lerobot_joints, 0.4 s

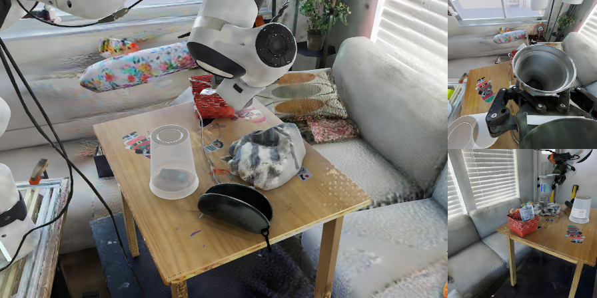R joints -10 12 -4 -98 52 91 65, 603 62 192, 0 80 -60, 100 0 0, 83. Camera 417 -823 647, 13 80 -58, 99 -16 0
{"j1.pos": -10.4, "j2.pos": 12.3, "j3.pos": -4.3, "j4.pos": -98.3, "j5.pos": 51.7, "j6.pos": 91.4, "j7.pos": 64.6, "grip.pos": 94}

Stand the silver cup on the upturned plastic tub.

{"j1.pos": -13.6, "j2.pos": -1.4, "j3.pos": -7.4, "j4.pos": -108.3, "j5.pos": 47.2, "j6.pos": 85.4, "j7.pos": 63.9, "grip.pos": 94}
